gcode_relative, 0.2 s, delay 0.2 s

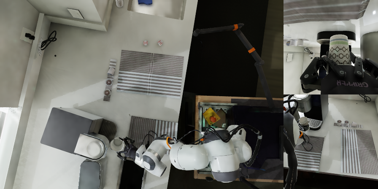R 655 30 99, 82 -36 -44, 40 92 -1, 70. Camera 508 -186 1429, 0 -8 -100, -100 -4 0

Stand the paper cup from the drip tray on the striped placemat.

G91 G1 X-19.4 Y-51.2 Z0.4 A0.3 B0.3 C-6.9 S69.7
